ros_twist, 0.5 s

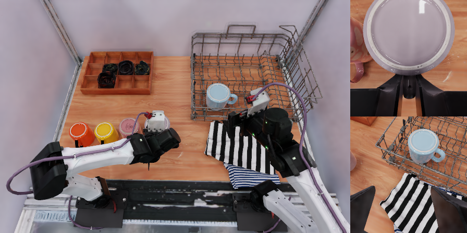R 237 -193 261, 84 40 -36, 43 -90 0, 85. L 216 94 105, 76 1 -65, 0 -100 -2, 16. Camera -166 -1 948, 50 3 -86, 2 -100 -2

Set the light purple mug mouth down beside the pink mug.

right_twist: {linear: {x: 0.000, y: 0.000, z: 0.000}, angular: {x: 0.00, y: 0.00, z: 0.00}}
right_gripper: {position: 0.086}
left_twist: {linear: {x: -0.002, y: -0.001, z: -0.043}, angular: {x: 0.00, y: 0.00, z: 0.00}}
left_gripper: {position: 0.000}
